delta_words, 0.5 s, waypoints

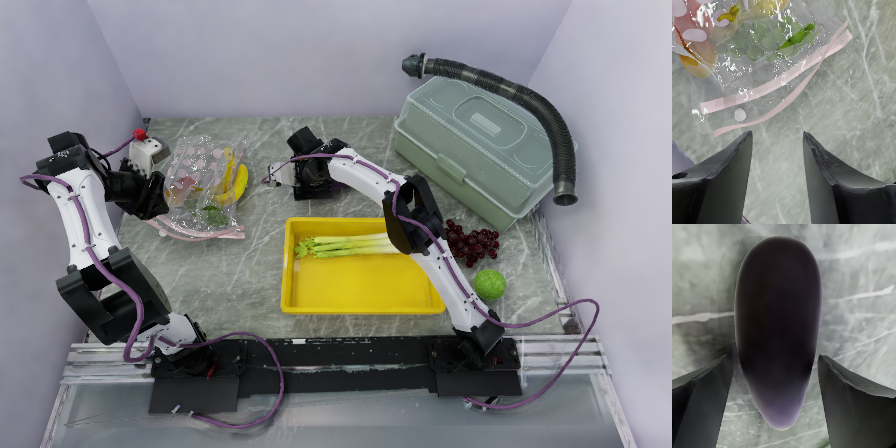R -32 914 673, -23 90 38, -11 -41 90, 65. L -371 736 486, 40 76 52, 80 -1 -60, 39. Camera 942, 1 86 51, 100 -1 0

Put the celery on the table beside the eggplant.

R left 1 up 56 near 9 tipnear 1 tipleft 1 open 1 L right 0 open 1
